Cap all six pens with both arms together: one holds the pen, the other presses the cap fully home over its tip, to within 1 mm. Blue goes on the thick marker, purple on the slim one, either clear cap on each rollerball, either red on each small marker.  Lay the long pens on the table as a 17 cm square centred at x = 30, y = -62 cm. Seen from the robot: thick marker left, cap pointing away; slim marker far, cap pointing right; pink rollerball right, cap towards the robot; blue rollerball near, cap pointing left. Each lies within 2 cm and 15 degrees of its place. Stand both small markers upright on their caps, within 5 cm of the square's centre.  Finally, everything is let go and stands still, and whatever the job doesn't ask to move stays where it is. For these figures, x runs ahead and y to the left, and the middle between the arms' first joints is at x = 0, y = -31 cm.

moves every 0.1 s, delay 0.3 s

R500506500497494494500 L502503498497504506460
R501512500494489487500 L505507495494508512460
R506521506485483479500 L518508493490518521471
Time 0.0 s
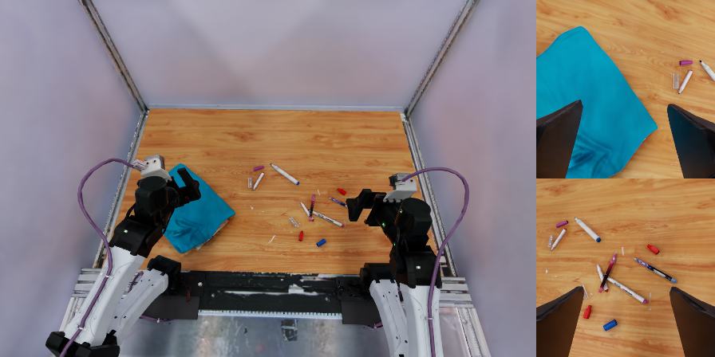C559 R563688344481536591596526509088 L432691359500543590595473512087

R511525512479479473500 L530504493488527527500
R513526519473473468500 L543498494488536532500
R514526523471469466500 L547497494488542535500
R514530524469465465500 L549500493489546536500
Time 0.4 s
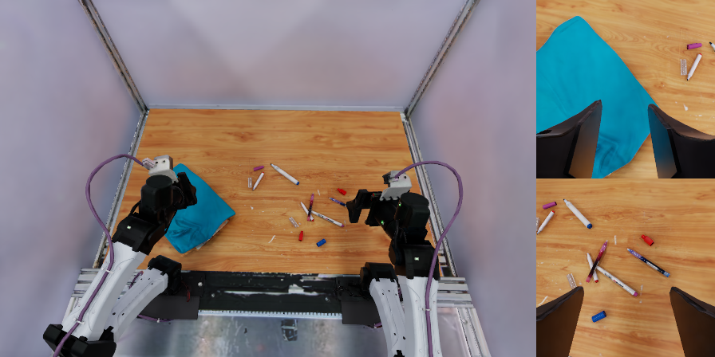C559 R564694345480549585598517514088 L436695358505550586599484504047

R515534524469464464500 L549502492489548535500
R513537523470465466500 L550505490490551533500
R512538521472467469500 L553505489491554531500
R509528518479474476500 L554510489491556529500
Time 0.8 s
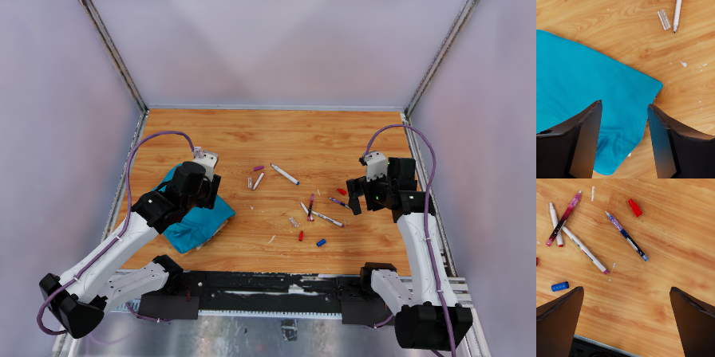C559 R568706353479581554593499537088 L453697357520567571592514462047

R508521514484480481500 L554513488491558527500
R507507508491487488500 L554517488491559525500
R505497504496492493500 L553518487491560523500
R504492502499495496500 L554521485491561520500
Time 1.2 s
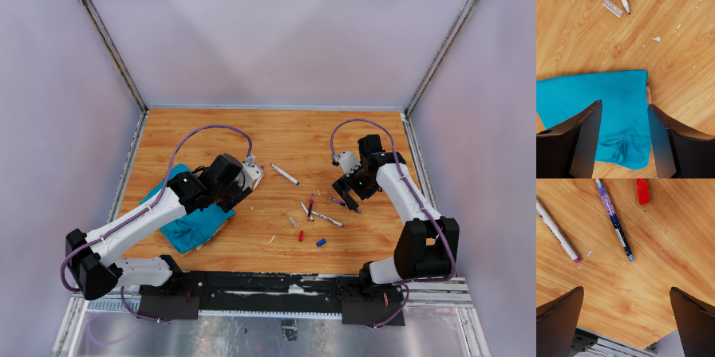C559 R570721360492598520576493565088 L470701355527582550554531421047

R502491501500497498500 L553523484490562518500
R501492500499497498500 L552526483488562516500
R500492500 L551528482487562515500
R500493500 L552530483486559512500
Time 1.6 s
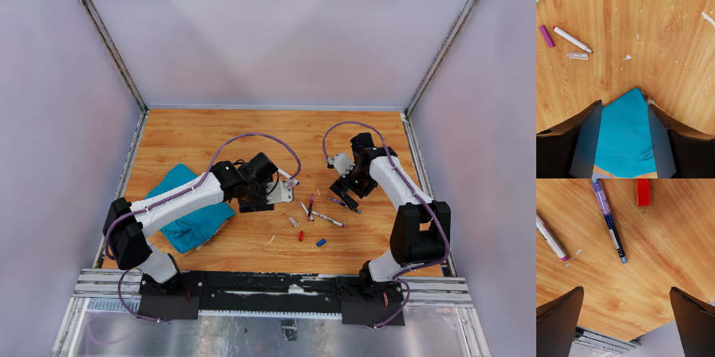C559 R571724361497599515571492570088 L487708353527593526496528404047

R500497499 L552532483486557510500
R500500498 L547531485487548507500
L541530487489540505500
L524523486490528504500
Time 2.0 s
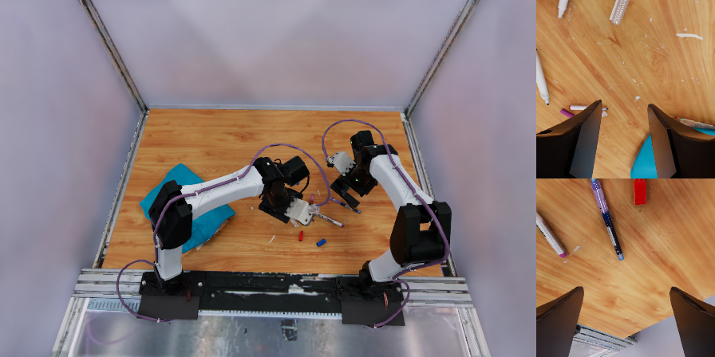C559 R571721362498599515569491572088 L504719352520598502442513419047

L512516486492519503500
L502508485493512502500
L498502486494507501500
L499499487494505501500
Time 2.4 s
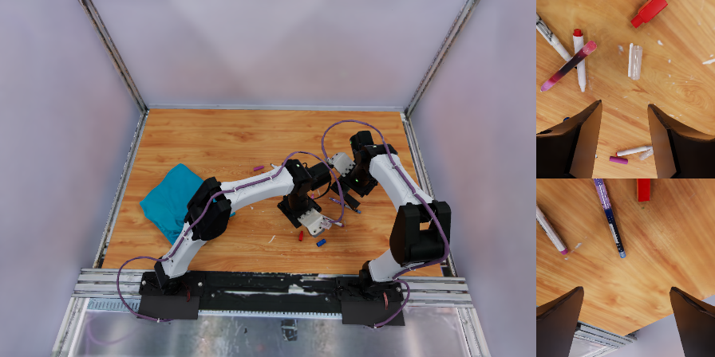C559 R571722361498599513569492572088 L517730352513599489418505444047

L498499487495503501500
L498499487495503501500
L498499488495502501500
L497499488495502502500
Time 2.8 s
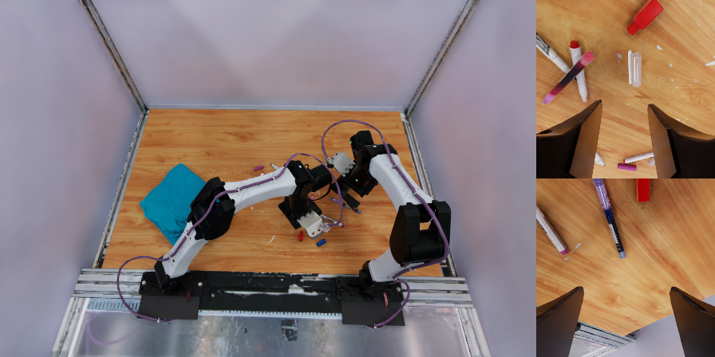C559 R571721361498599513569492572088 L518732351512598487414504449047

L497499489495502502500
L498499491496502501500
L500499495
hold
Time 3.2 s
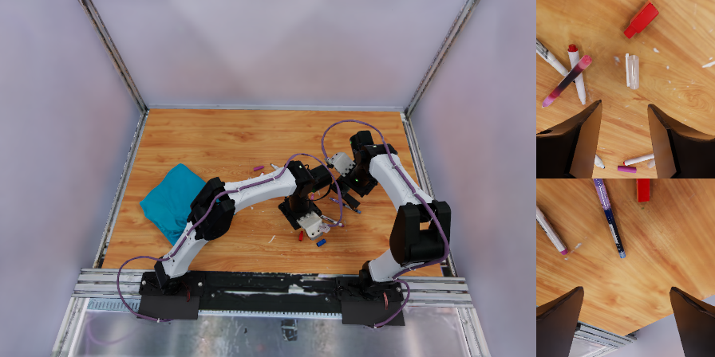C559 R571721361498599513569492572088 L518732350511598485414502449047

hold
hold
hold
hold
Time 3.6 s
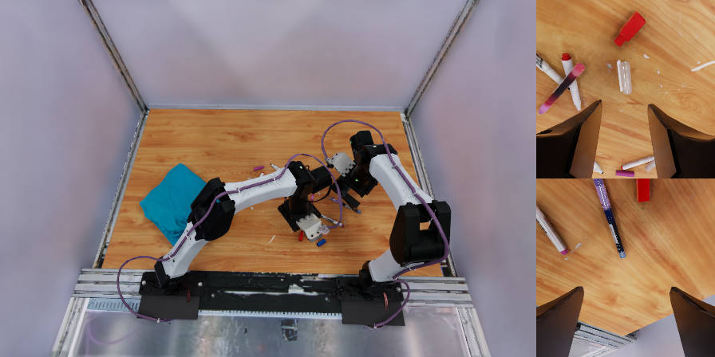C559 R571721361498599513569492572088 L517731348510598482413500451047

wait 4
R497503500499498500500 L503503503502499499487
R493507501498497500500 L506506505502498497487
R494506501498497500500 L505515504502497498491
R496504500 L502523502501496499500
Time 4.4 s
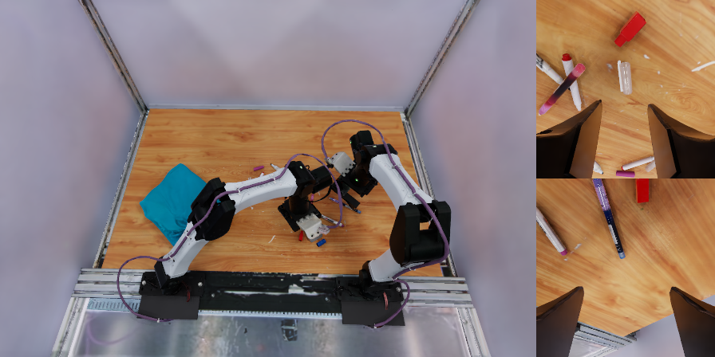C559 R571722361498599513569492572088 L517731348510598482413500451045

R500501500 L497529500500496501500
L496529499499496502500
L497523500500496501500
L498518500500496501500
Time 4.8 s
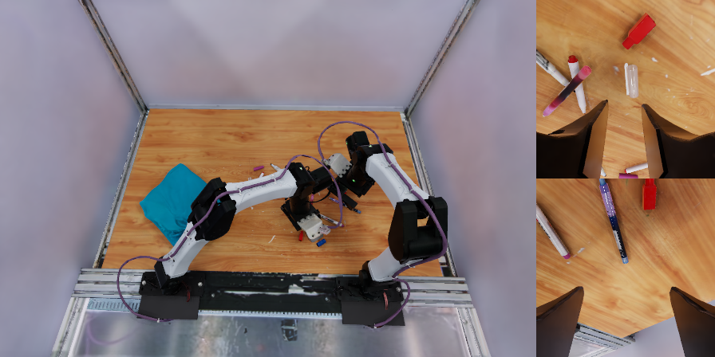C559 R570723362498599511567493574088 L519733349513598483413503451034

L498513500500497501500
L498509500
L497508500
L497507500
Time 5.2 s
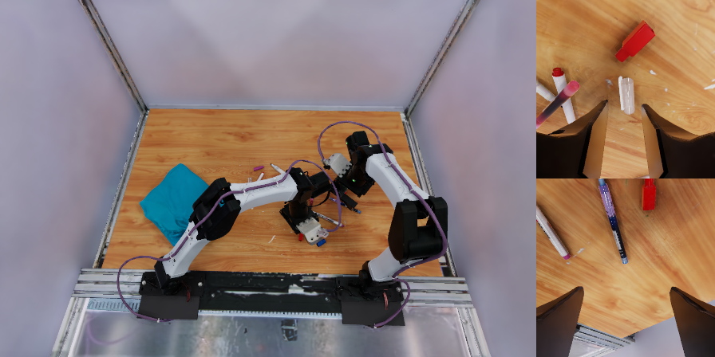C559 R570723362498599512567493574088 L518740348511598482414501449034

L497507499
L496506499
L497505499
L498503500
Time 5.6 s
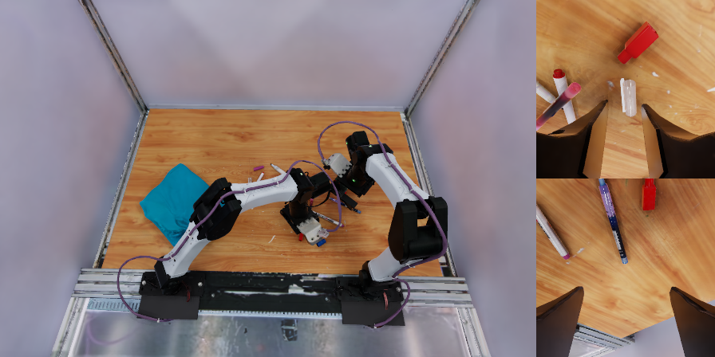C559 R570723362498599512567493574088 L518740348511598482414501449034

hold
hold
R495501501498496499460 L500501501501500500465
R490503502495492498460 L499501501501500500465
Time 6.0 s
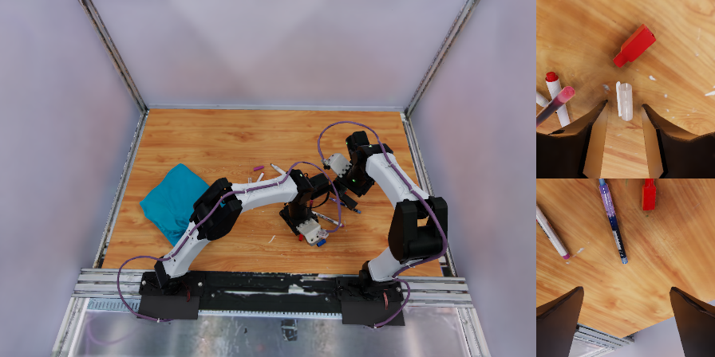C559 R570723362498599512566493574088 L517742348511598482415500447034

R480513508492487498466 L499501500500500500478
R471523511488483497492 L498501500500501500488
R476528506487486497495 L496501499500501501488
R485526500489490497500 L495501498499501502488
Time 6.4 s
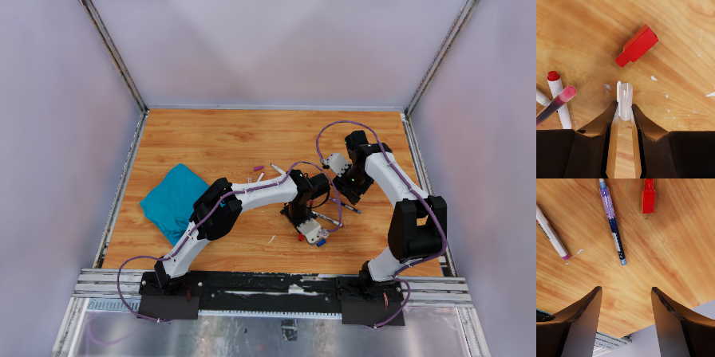C559 R568723363498599511564493577048 L518742348511598482415500447013

R495516495493495498500 L493497497499500503490
R499508496496497499500 L490492496498500504490
R499506496497499499500 L492480497499500503490
R499505496 L494468499
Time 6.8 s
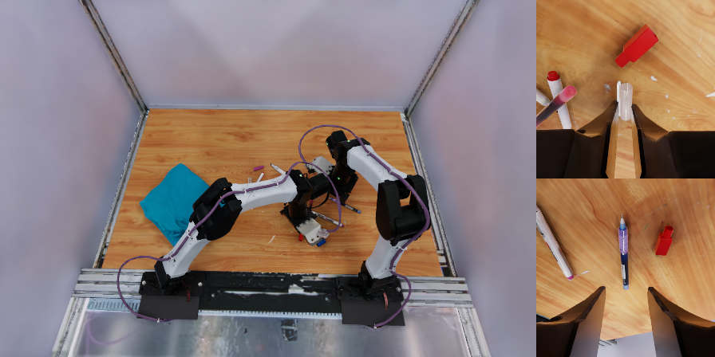C559 R561731366499600501553500585042 L518742348512598482415500447013

R499505496 L502455507504500498490
R499505496 L515446518510499491490
R499505496 L512440529519496483490
R499505496 L506431538527494477490
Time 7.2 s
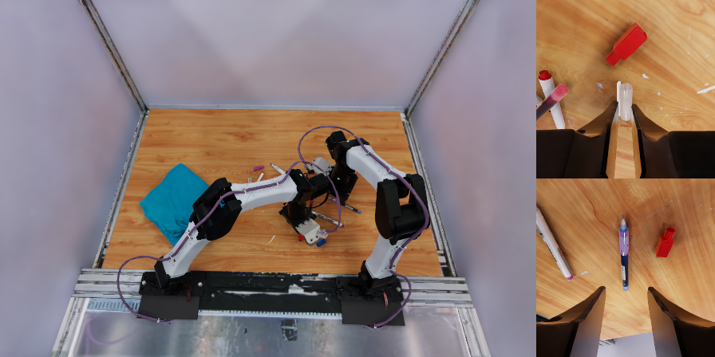C559 R561731366500600500552500586042 L516740347509598481415498447013

R500503497 L491421545537490468490
R500501497 L482416550544487462490
R501500498 L470440548542484465490
L468462545539484469490
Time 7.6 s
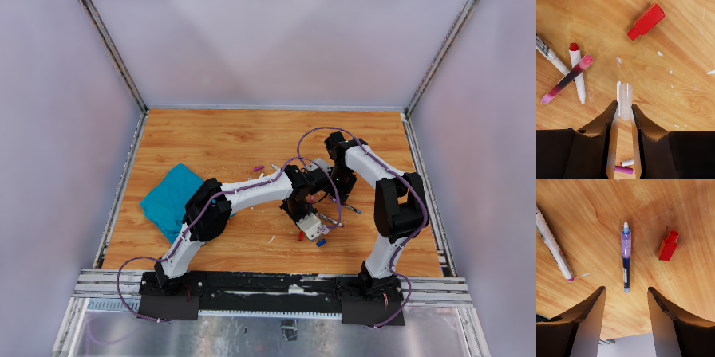C559 R561732366500600499551501586042 L518733351516598490416508446013

L481482534530487476490
L491492523523490483490
L511482517517493486490
L522474512513496487490
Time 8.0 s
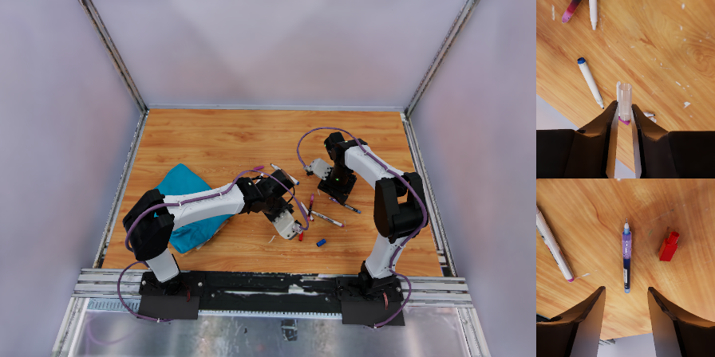C559 R561732366500600499551501586042 L504721357540589524428546447013

L524469509511497488490
L521472506508498490490
L515476507506498492490
L511478508505498493490
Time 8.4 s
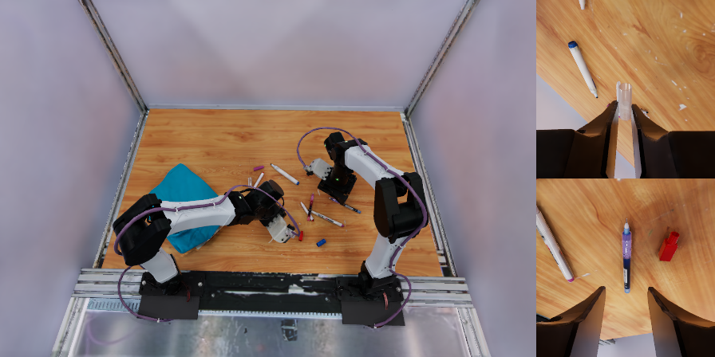C559 R561732366500600499551501586042 L500726359544582538435557450013

L510478509505498493490
L510478509505498493490
L510478509505498493490
L510478508505498493490
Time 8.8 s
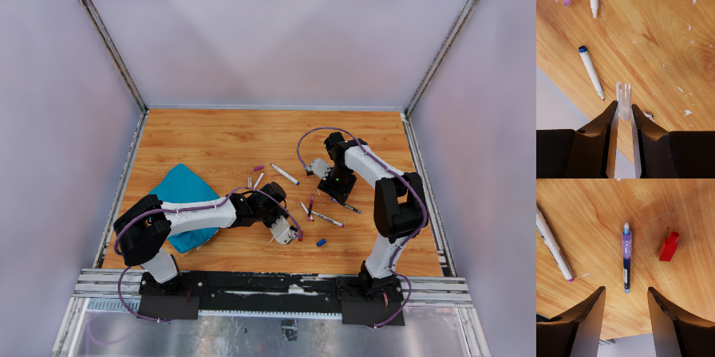C559 R561732366500600499551501586042 L502725359546580539436560451013

L509479508505498494490
L508481507504499495490
L507483505504499496490
L505488502502500497490
L502494500
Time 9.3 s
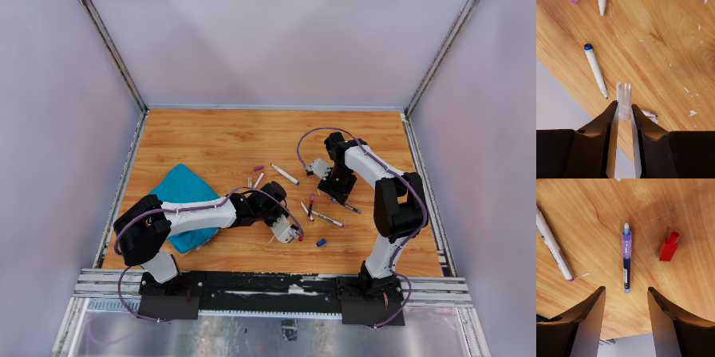C559 R561732366500600499551501586042 L502724360547579540438562451013

hold
L499502499
L499502499
L499503499
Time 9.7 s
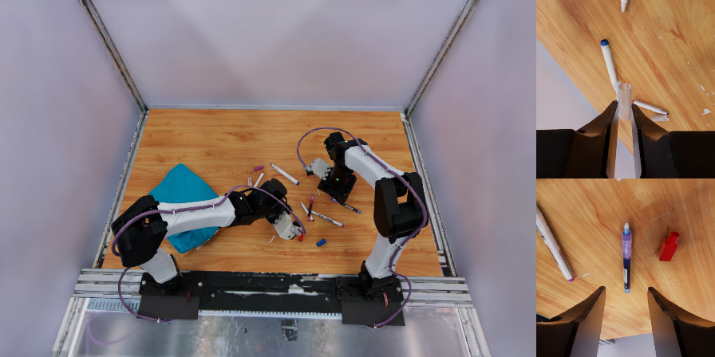C559 R561732366500600499551501586042 L504720361550575543441566453013

L499502499
L499502499
L499502499
L499502499
L499502499
L499502499
R499504503502500501488 L499502499
R498507507504500501488 L499502500
R499516507503500501491 L499502500
R499523506503500501500
R500525505
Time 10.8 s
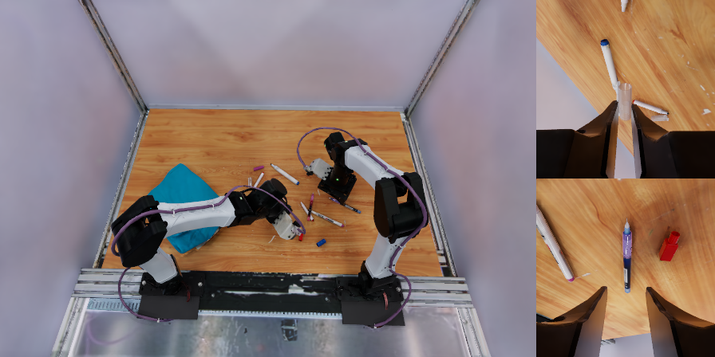C559 R561732366500600498551501586035 L504720361549575543441566453013

R500526503501500501500
R499520505
R499516506
R499511505
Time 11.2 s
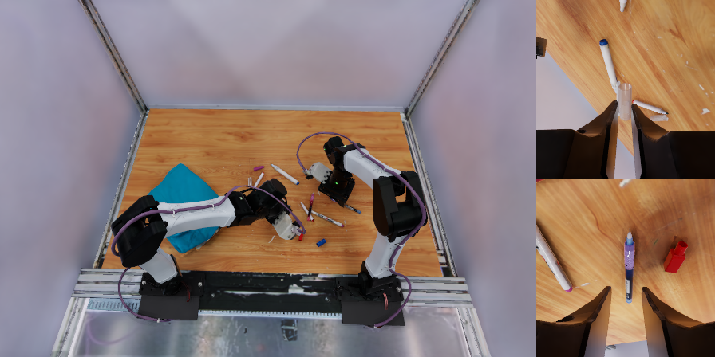C559 R561738365500600498551502586030 L504720361549576543441565453013

R499509504502500501500
R499507504
R499506504
R500505503
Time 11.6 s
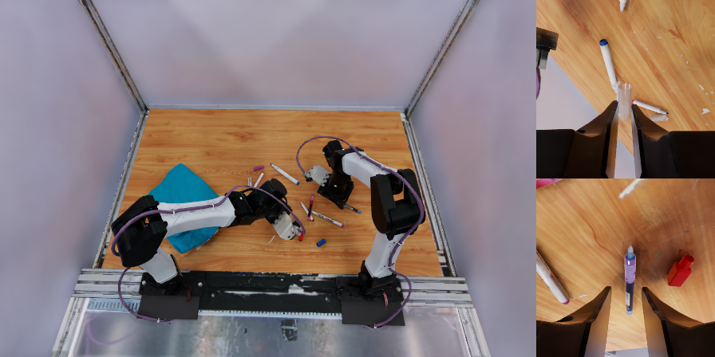C559 R561741365500600498551501586030 L504720361549576543441565453013

R500505502
R500504502
R500503501
R500501501
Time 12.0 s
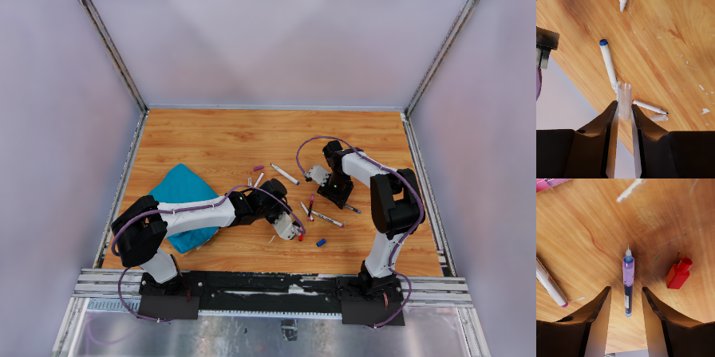C559 R561742365500600499551501586030 L504720361549576543441565453013

hold
hold
hold
hold
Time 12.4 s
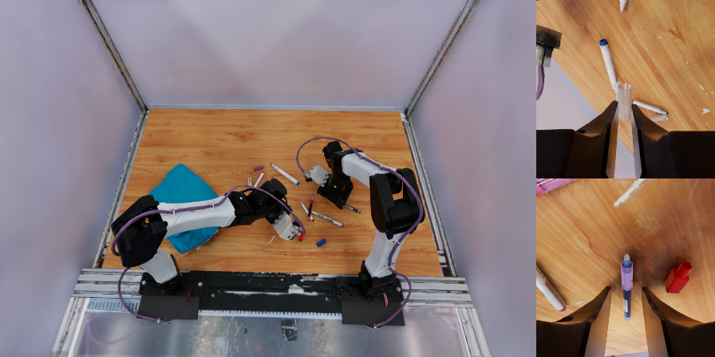C559 R561743366500600500551500586030 L504720361549576543441565453013

R499500500499499500470
R499500500499499500470
R499500500499499500482
R499500500499499500492
R499500500500499500492
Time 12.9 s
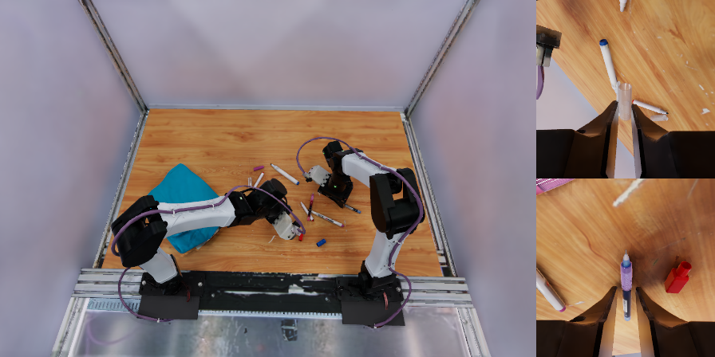C559 R561743366500600500552500586013 L504720361549576543441565453013

R499500501500499500492
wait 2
R500499499
R500499498499500500492
R501495495497500499492
R502490492496500499492
R501478491496500499492
R500466494497501500492
R493458494497501504492
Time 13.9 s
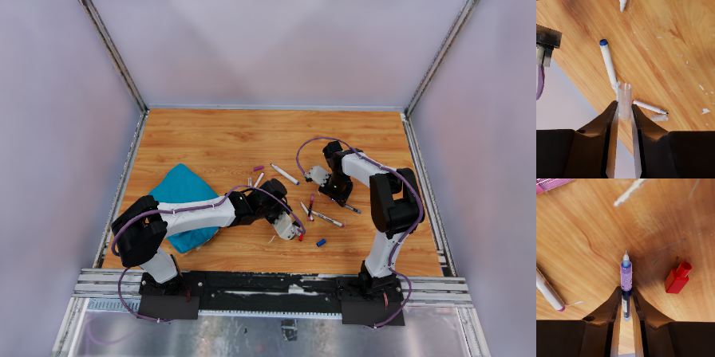C559 R561743365500600499551501586009 L504720361549576543441565453013

R488454492497502508492
R473456480490504516492
R460459470484505523492
R442464463476506532492
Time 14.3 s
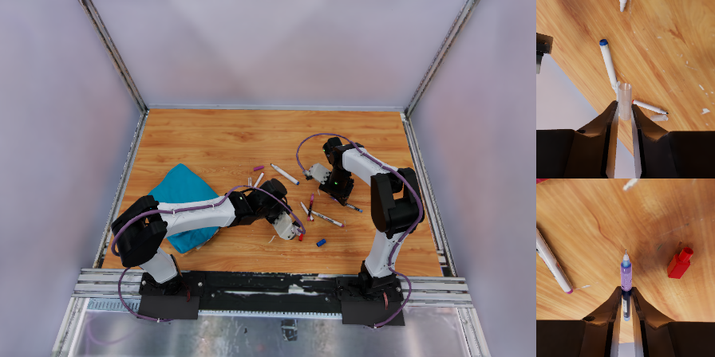C559 R561738365500600494551505586009 L504720361549576543441565453013

R430468457470508538492
R425477452465508539492
R424483449462507538492
R435487454465506531492
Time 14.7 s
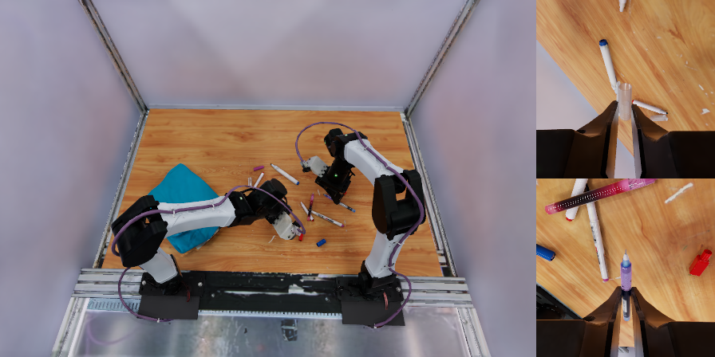C559 R550728360478596483549526583009 L504720361549576543441565453013

R444488462470506525492
R458487477478505517492
R467485488485504511492
R476485496490504506492
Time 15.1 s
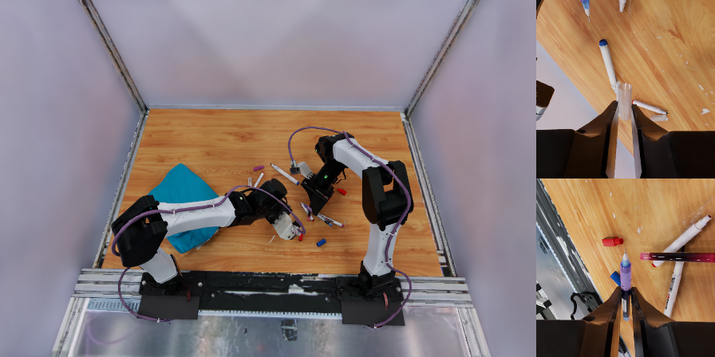C559 R531727349449574457537565567009 L504720361549576543441565453013

R481484502495503504492
R487485501496503503492
R491487498496502502492
R494488495495502501492
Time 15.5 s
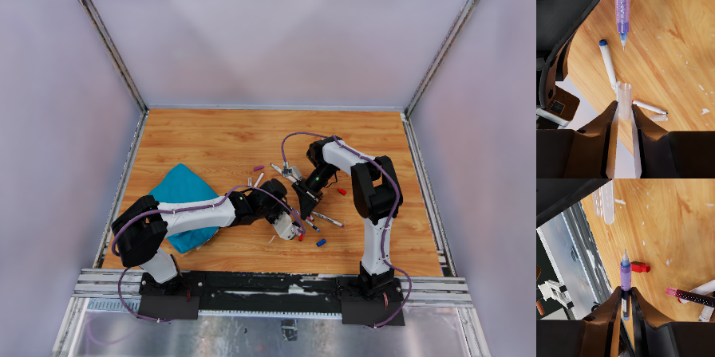C559 R522727347441563449531576557009 L504720361549576543441565453013

R495489495495502501492
R495489495496502501492
R494489495496502501492
R495490496497502501492
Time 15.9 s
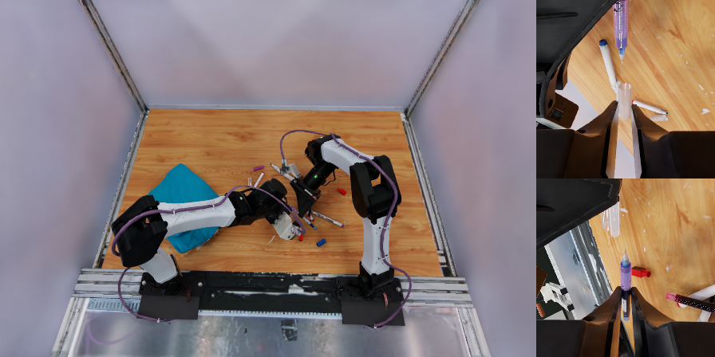C559 R520726348440562450531576557009 L504720361549576543441565453013

R497492497
R499495499
R500497500
R500498501
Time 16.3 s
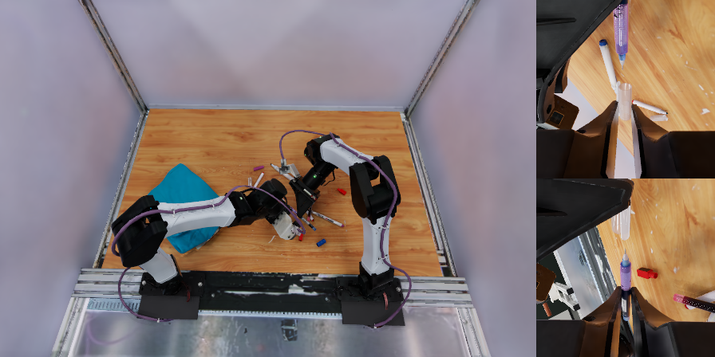C559 R519724347439560449531578554009 L504720361549576543441565453013

R500498501
R500498501
hold
hold
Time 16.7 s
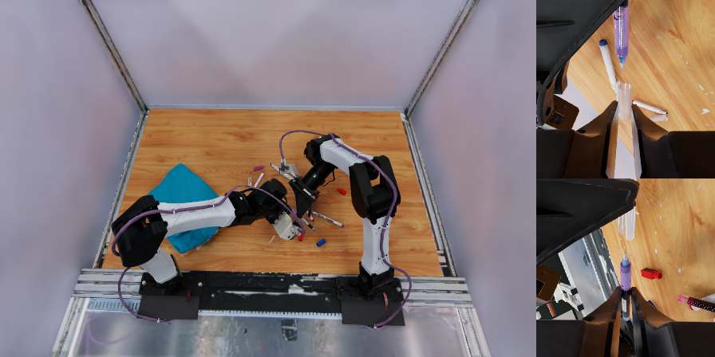C559 R519724346438559448532579553009 L504720361549576543441565453013

hold
hold
hold
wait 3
L502499498
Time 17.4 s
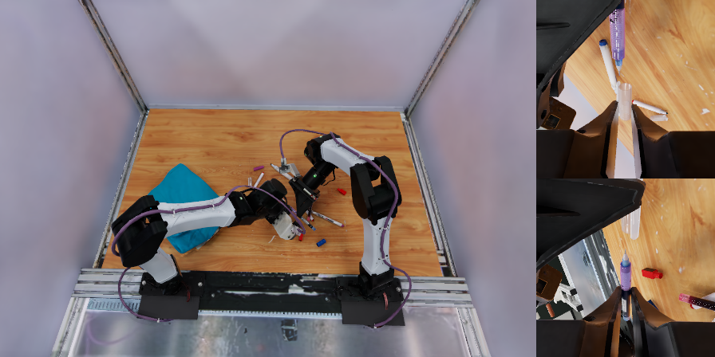C559 R519723346438560449531578554009 L504720361549576543441565453013

L504499496500499500490
L506498495
L509497493
L507497495
L503497497
hold
L498499500
hold
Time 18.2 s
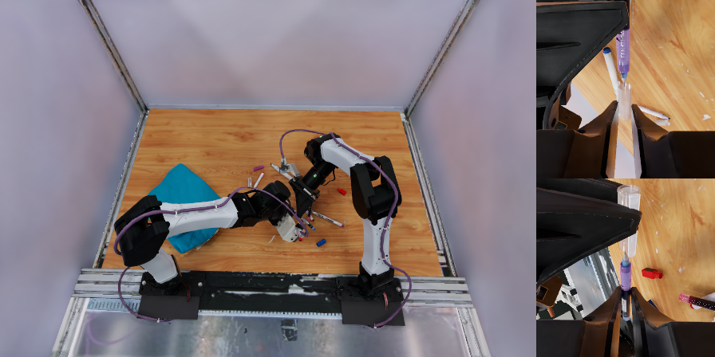C559 R519723346438560449531578554009 L507719359550575542440566454013

hold
hold
hold
hold
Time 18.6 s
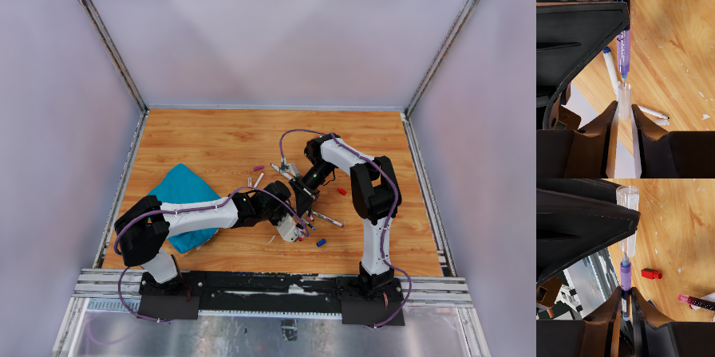C559 R519723347438560449531578554009 L507719359550576543441566453013

hold
hold
hold
hold
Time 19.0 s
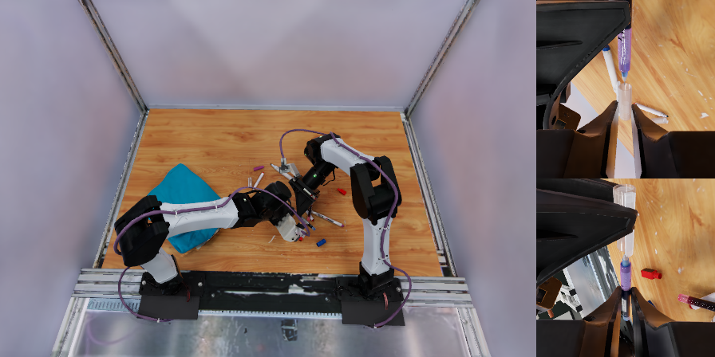C559 R519723347438560449531578554009 L507719359549576543441565452013

L502500499
L503500499
L503500498
L503501498
L503501498
L503501498
L502500499
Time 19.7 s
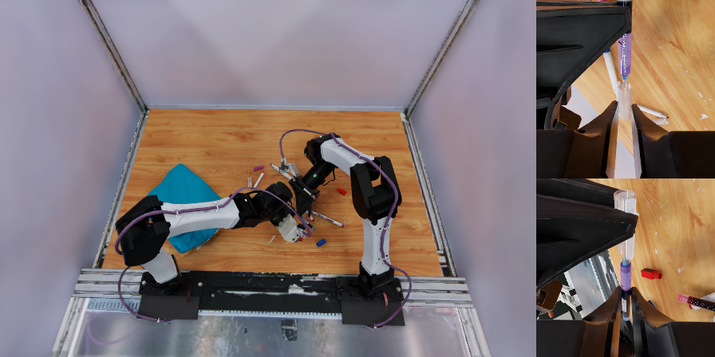C559 R519723347438560449531578554009 L507719359549576543441565452013

hold
hold
hold
L503499499
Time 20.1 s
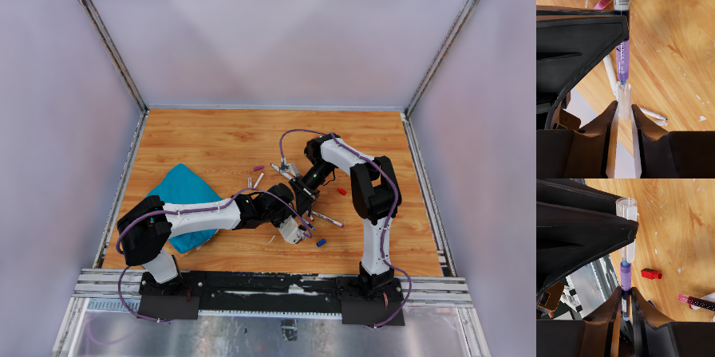C559 R519723347438560449531578554009 L508720358549576543441565452013

L505499497
L507500495
L507501494
L507502494
R500501501 L508502493500501499490
R498501502501500502492 L508502493499502498490
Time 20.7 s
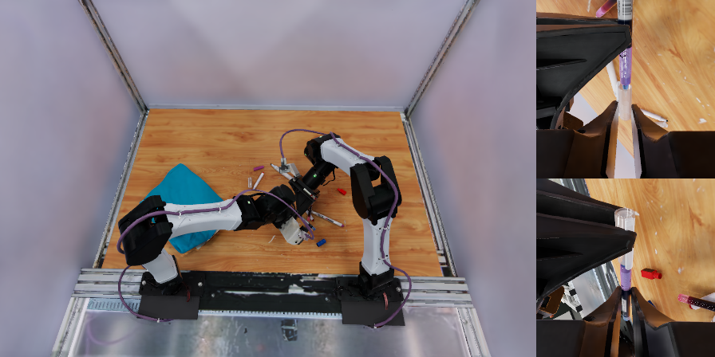C559 R519723347438560449531578554009 L509720357549576543441565453013

R496500504501500503492 L508501493498503498490
R495500505502500503492 L509502492498504497490
R494499506502501504492 L511502490497504497490
R494499506502501504492 L510502491497504497490
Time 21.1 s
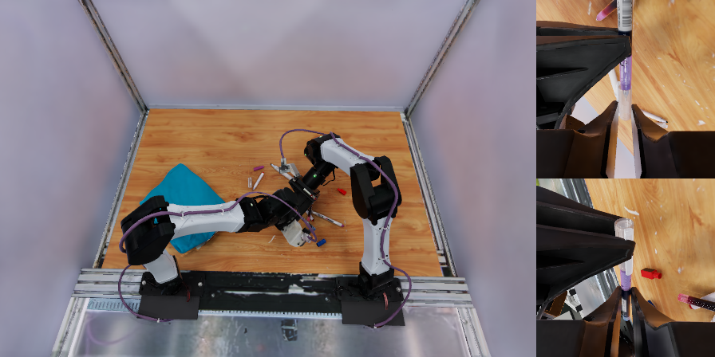C559 R519723347438560449531578554009 L510720356548576544441565453013

R495499506502501504492 L510502491497504497490
R495499506502501504492 L510501491497504497490
R494499506502501504492 L510502491498504497490
R494499506502501504492 L510502491498504497490
R495499506502501504492 L510501491498504497490
R495499506502501504492 L509501492498504497490
R495499505502501503492 L509501492498504497490
R495499504501501503492 L508501493498504497490
R495499504501501503492 L508501493498504498490
R496499504 L505501496498503498490
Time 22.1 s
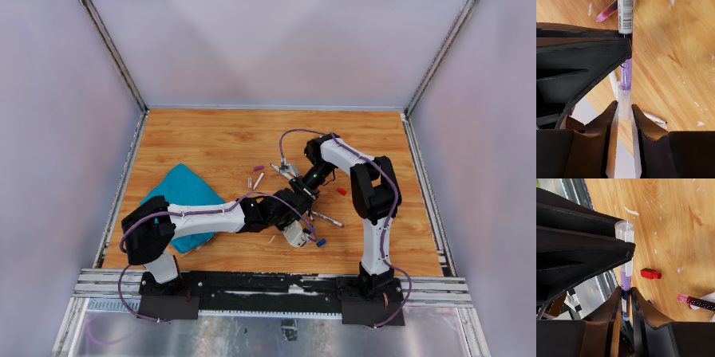C559 R519723347438560449531578555009 L511720356548576544441565453013

R496499504 L505501496498503498490
R496499504 L505501496498503498490
R496499504 L505501496498503498490
R496499504 L505501496498503498490
R496499504 L505501496498503498490
R496499504 L505501496498503498490
R496499504 L505501496498503498490
R496499504 L505500496498503498490
R496499504 L505500496498503498490
R498499501501500501492 L502500499499501499490
R500500499499500500492 L499500501500500500490
L499500501500500500520
L500500501500500500520
L498501500500501500518
R506502493497499496492 L488502508502497504500
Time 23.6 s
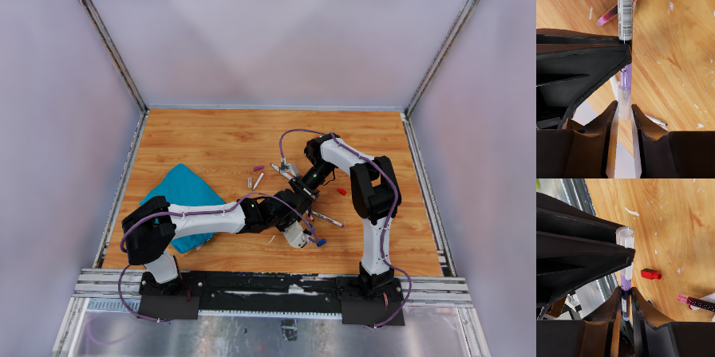C559 R519723347438560449531578554009 L511720355549575544441566453013

R507503491497497495492 L481498509503496505500
R509504490498496494492 L475494509503496506500
R523505487502492491492 L466485509503495506500
R536505484505489487492 L458474510504495505500
